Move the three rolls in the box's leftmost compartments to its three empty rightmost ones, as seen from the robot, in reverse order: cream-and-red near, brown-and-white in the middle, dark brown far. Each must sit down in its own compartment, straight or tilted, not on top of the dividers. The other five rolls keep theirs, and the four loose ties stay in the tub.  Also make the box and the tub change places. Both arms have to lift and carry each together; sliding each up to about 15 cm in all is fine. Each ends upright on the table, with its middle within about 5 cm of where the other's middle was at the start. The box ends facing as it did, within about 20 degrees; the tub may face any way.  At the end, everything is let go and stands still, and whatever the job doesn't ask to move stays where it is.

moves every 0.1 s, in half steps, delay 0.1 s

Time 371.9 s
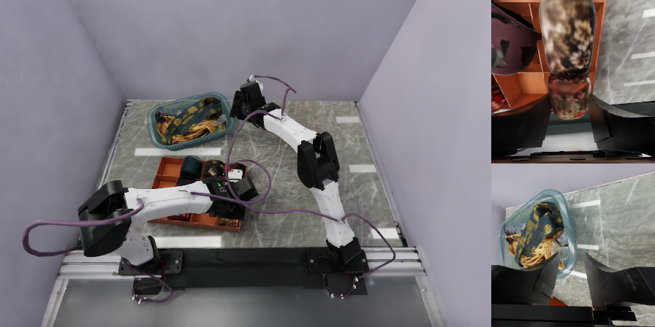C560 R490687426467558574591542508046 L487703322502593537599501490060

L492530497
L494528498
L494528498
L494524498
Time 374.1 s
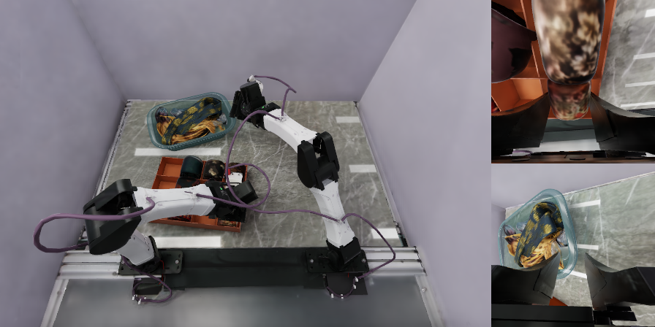C560 R490688426467558574591542508046 L487708322502593537599502490066

hold
L501488498498500499506
L503476499498500499506
L504454499498500499506
L506432500498500499506
L506402500498500499507
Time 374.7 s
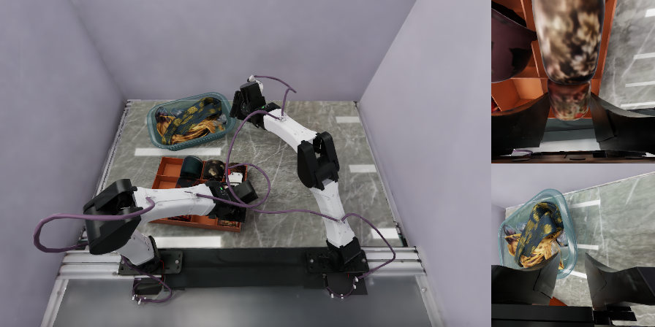C560 R490688426467558574591542508046 L486707322501593537599503490068

L506382500499500497505
L485374518502498494475
L458372534505496493474
L432402548504496495481
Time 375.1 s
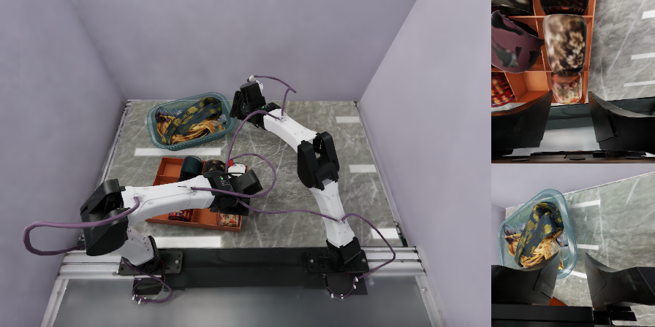C560 R490688426467558574591542508046 L489694324502593538600501491057

L419430558504496495500
L422452557504500495500
L446466538503506497500
L450472537504508495500
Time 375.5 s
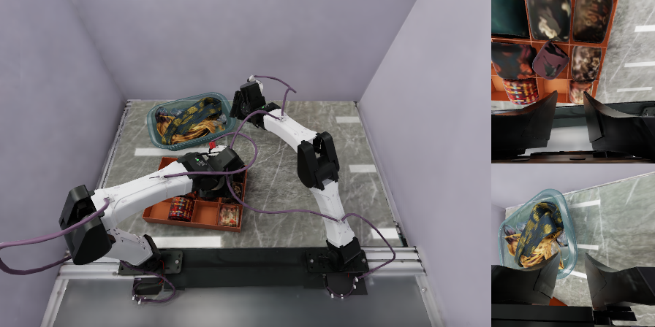C560 R490688426467558574591542508046 L477685335502591541600499498048

L452472544505508493500
L445470559508506490500
L456468550508504490500
L461468548510506489500
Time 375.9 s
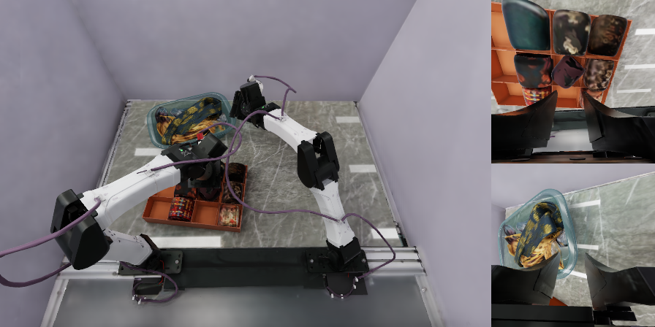C560 R490688426467558574591542508046 L468684342502591541600498500048

L463468550510508489500
L454466562513506488500
L459466553512506490500
L463466555513508488500
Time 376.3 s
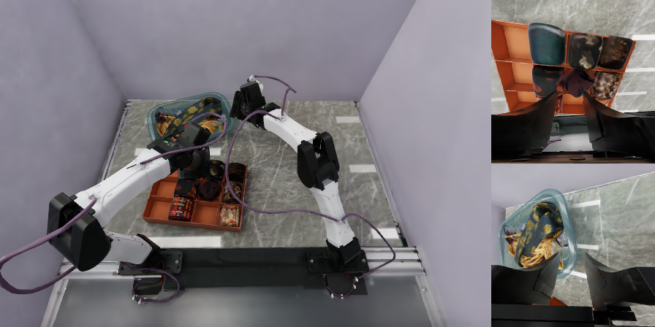C560 R490688426467558574591542508046 L460683350503590543600495502048

L466466558515508488500
L457464572516506486500
L465466562515506488500
L469468567515508488500
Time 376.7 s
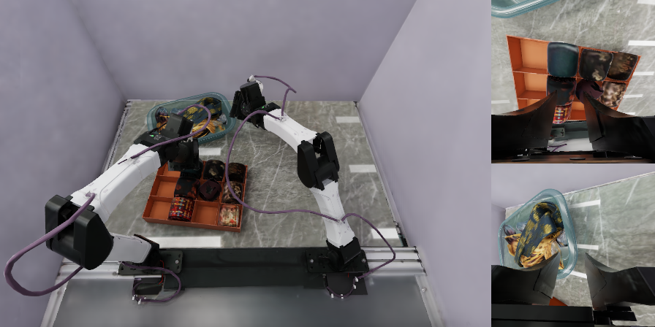C560 R490688426467558574591542508046 L451682357504589546600493505048

L470468572517508487500
L460468586517506487500
L467466573519504490500
L469466574519506490500
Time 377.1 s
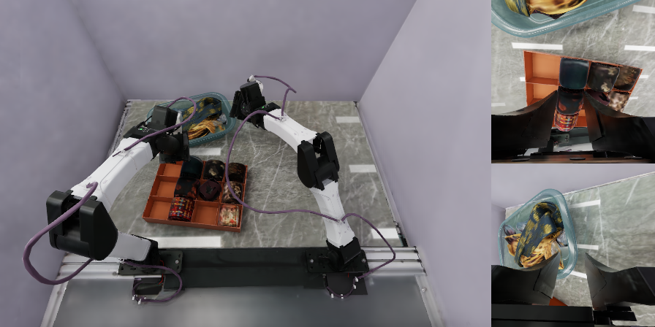C560 R490688426467558574591542508046 L443682365506588547599489507048

L468468576519508488500
L458468587519506488500
L461470577519504490500
L464470576521506490500
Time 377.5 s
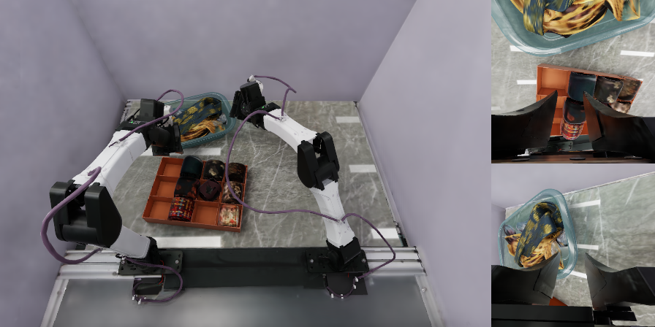C560 R490688426467558574591542508046 L436683374508586550599486509048

L466468577521508490500
L453468589523506489500
L459468577521504490500
L462472576521506490500
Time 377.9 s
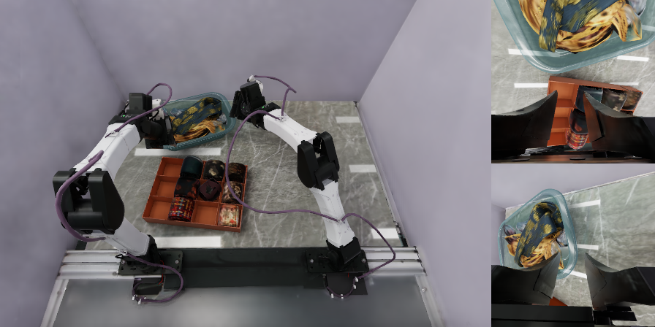C560 R490688426467558574591542508046 L428684382510584553598482510048

L463470578521506490500
L453468589523506489500
L457470576520504492500
L458472574520504492500
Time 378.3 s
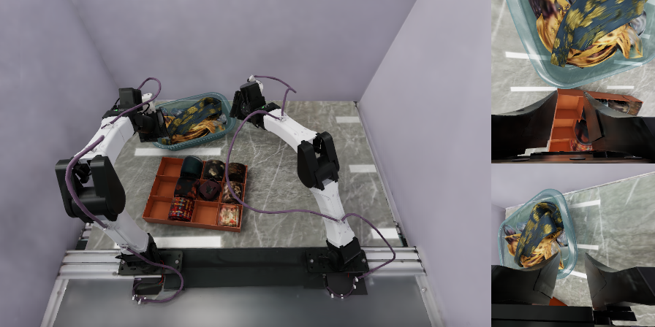C560 R490688426467558574591542508046 L421685391511582556597479512048

L459472577522506493500
L451470589524506492500
L456472573522504493500
L454474573520504492500
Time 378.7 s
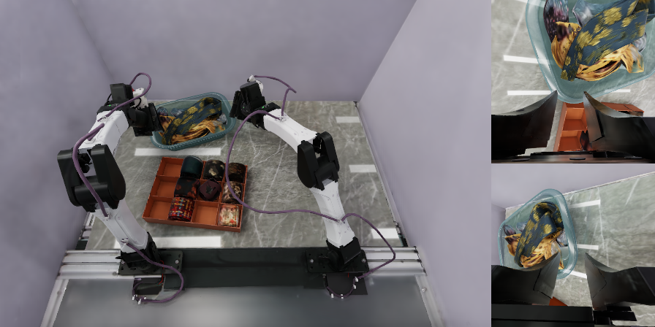C560 R490688426467558574591542508046 L413686400512580559596475513048

L456472575520506492500
L449470588522506491500
L456474569520504492500
L461478560517504494500
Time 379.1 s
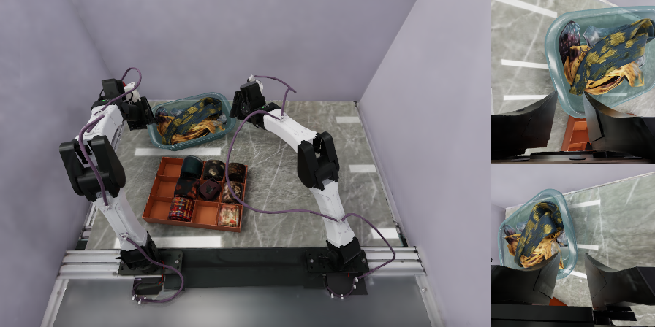C560 R490688426467558574591542508046 L405688409513577562595472514048

L468474554517506494500
L469468561519506494500
L470472553517506495500
L474474544515506495500
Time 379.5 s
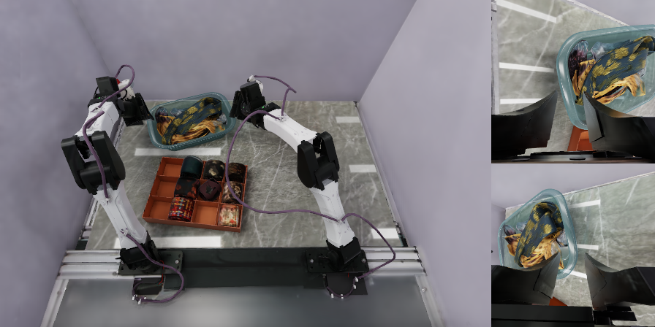C560 R490688426467558574591542508046 L400689416514575565594469515048

L481472536514506497500
L485472529514506497500
L489470526512506496500
L488470528514506497500
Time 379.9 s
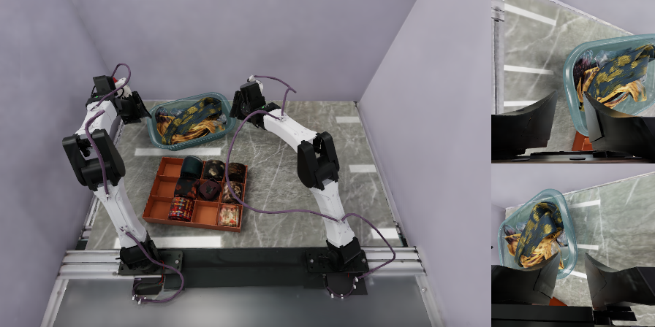C560 R490688426467558574591542508046 L396690420514573566594468515048

L485470531514506497500
L484472526512506496500
L487472525511506498500
L491470518510506497500
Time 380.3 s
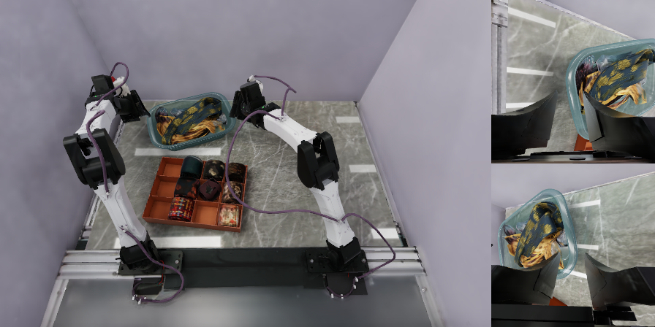C560 R490688426467558574591542508046 L394691422515572568593467515048

L498470512510506497500
L500470511510506497500
L500470511510506497500
L498472510509506499500
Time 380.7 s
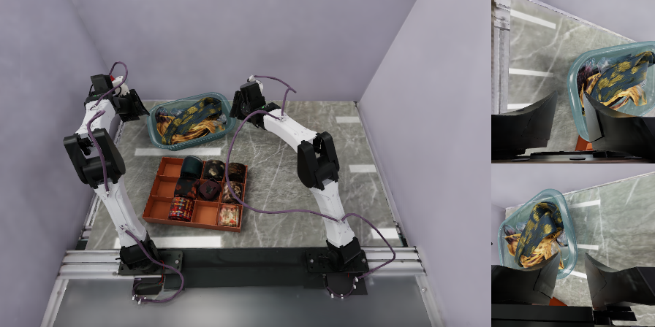C560 R490688426467558574591542508046 L394690423515572568593467514048

L498472510509506499500
L498480506506504500500
L499492502
hold
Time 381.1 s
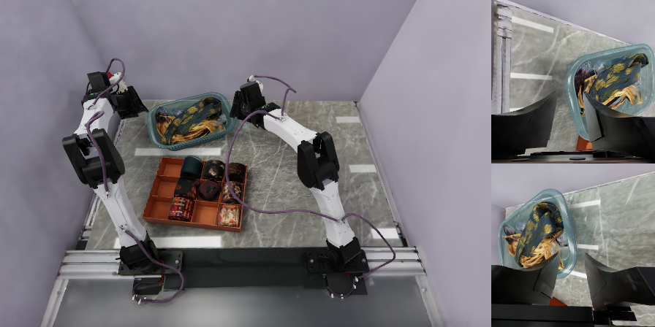C560 R490688426467558574591542508046 L394687424517569570593466511048

hold
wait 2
R496512505500502500500 L504512508
R490524509500506500500 L508524518498502499500
R483538511500506500500 L512540526
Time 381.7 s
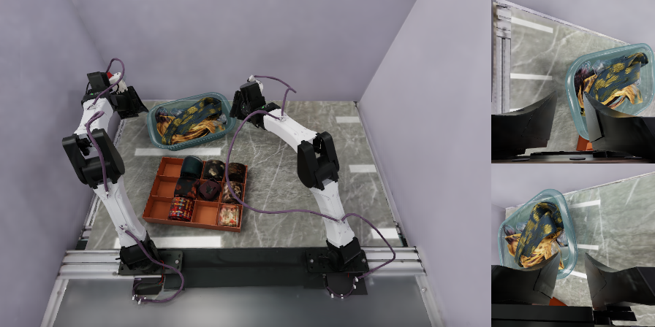C560 R490688426467558574591542508046 L394687425517569571593466510048

R485548512500508500500 L516552531
R485542507500506500500 L517550523
R483532505 L520538522
R485520505502506501500 L520526520506502502500
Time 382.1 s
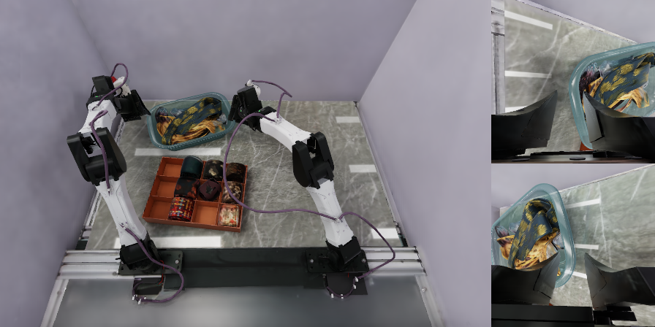C560 R488695427468559574591542506046 L394695427519571568593465511048

R487514506504506501500 L517520519508500503500
R489514507504506501500 L516528514
R494512504 L514528507
R495514502 L514526507
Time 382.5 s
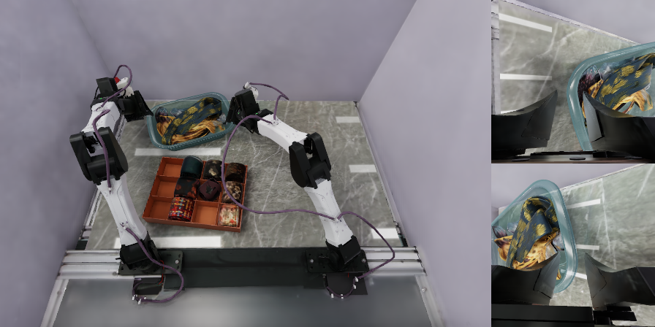C560 R486697428468558575590542506046 L395696428519569570593466509048

R495516502 L514530507
R495520502 L515534505
R494522500 L515534505
R496516501 L514532503
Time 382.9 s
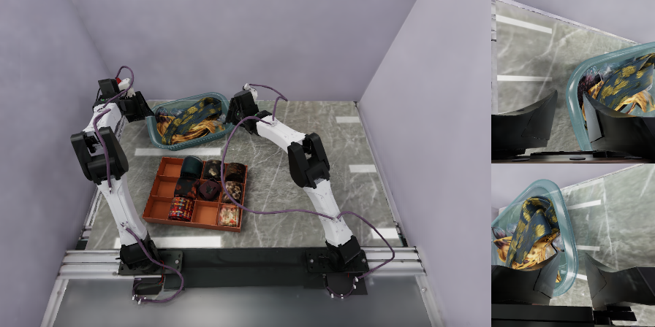C560 R485699428468558575590542506046 L396698429519568571594466508048

R497508501 L511528504
L510526502
L508524501
L508524501
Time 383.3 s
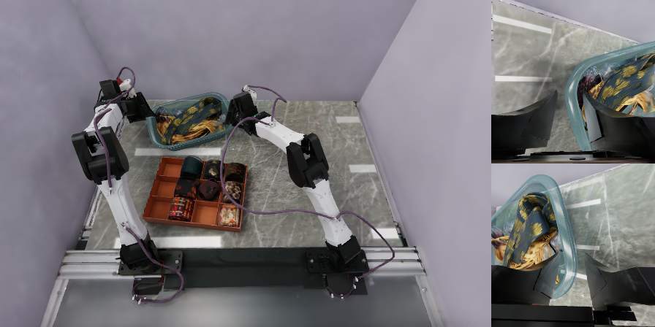C560 R485700428468558575590542506046 L396698429519568571594466507048

L510524502
L508520501
L506514502
L500506500
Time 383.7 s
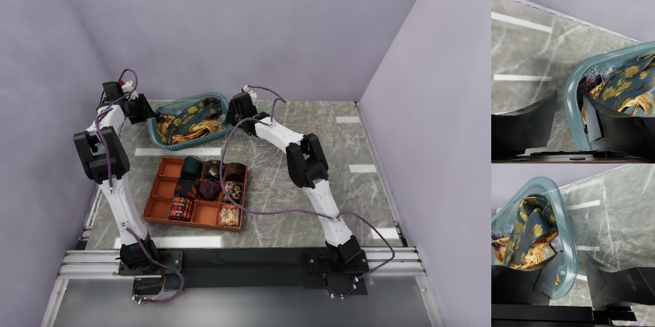C560 R485700428469558576591542505046 L398701429519569570593466509048

L496500501
L496496501
L496496501
L496496499
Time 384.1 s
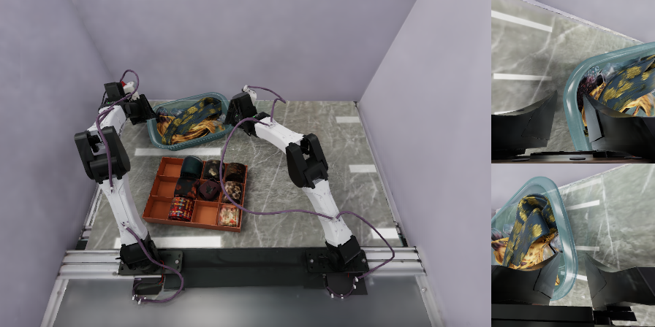C560 R485700428470558576591542504046 L398702430518569570593466510048

L498496499
L500496500
L500496500
L500496500
hold
L502496501
L500496500
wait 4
L502496501
R500500500500500500460 L502496501500502500460
R500498500500500500460 L502496501500502500460
R500498500500500500467 L500496500500502500466
R504502499499500496476 L496500501499500504476
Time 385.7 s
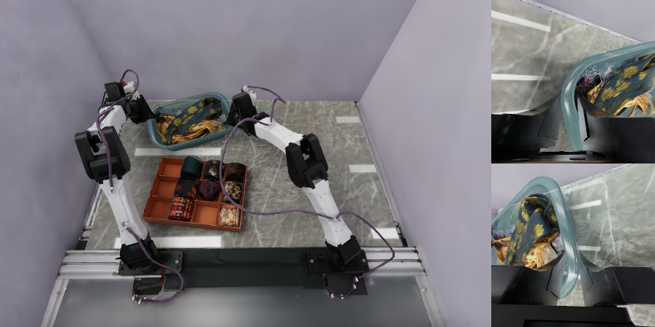C560 R484700428468557576590543505025 L399702430520568570593464509026

R504502499499500496476 L496498501499500504476
R504502499499500497476 L496498501499500504476
R505486498 L494484498
R506472494 L495468496
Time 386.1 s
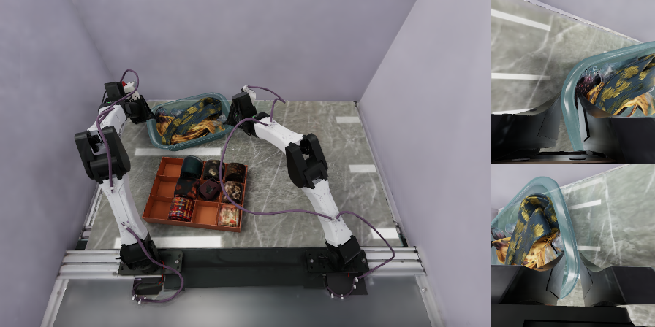C560 R484700428468557575590543505025 L399702429519569569593464510026

R504454489 L498450493
R504438489 L498434493
R507428488 L500424494506502502490
R508420490 L499414496510502502490
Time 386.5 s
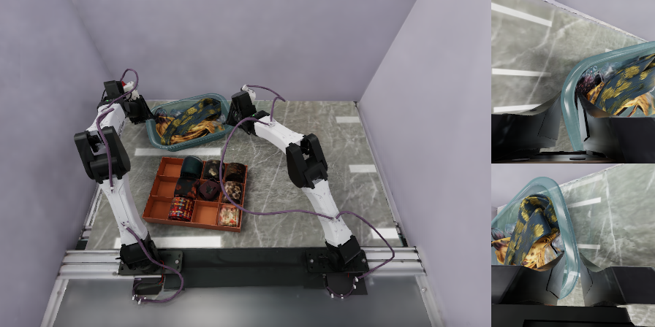C560 R484699427468560574590542505025 L398701427519572566593465512026

R507424492506502500490 L499416502512502502490
R508426495508502501490 L501420504516504502490
R507428498510502502490 L499420508518504502490
R508430501510502502490 L500422511518504502490
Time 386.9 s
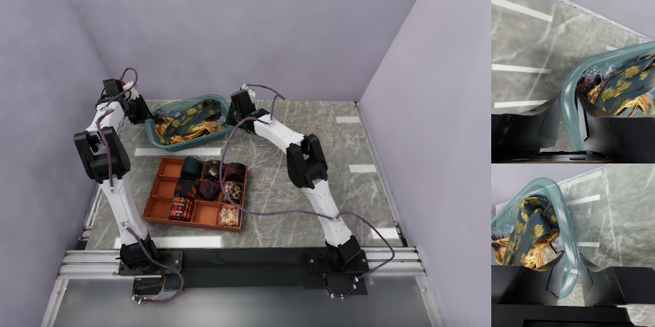C560 R484698426469562572591542504025 L398700426518575564593466513026

R508428501510502502490 L500422511518504502490
R508428501510502502490 L500422511518504502490
R506430500510502502490 L500424511518504502490
R503436503512502502490 L498428512518502502490
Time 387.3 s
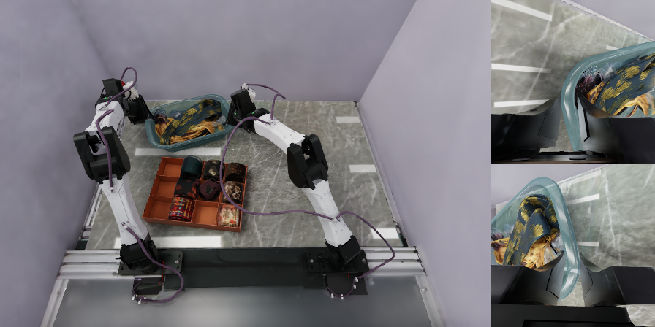C560 R484697425469562572591541503025 L399699426519574564593465513026

R502454505510500502490 L497444514516502502490
R501480504 L496472511510502502490
R499506504 L495504507
R497520503 L496520505
